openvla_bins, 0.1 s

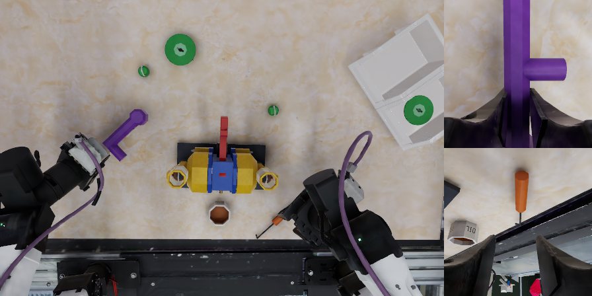R 156 161 729, -16 3 99, 68 73 9, 49. L -270 10 726, 49 -55 68, 68 72 9, 24. Camera 783, 3 11 -99

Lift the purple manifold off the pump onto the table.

128 128 128 128 128 128 136 128 127 127 130 128 129 0
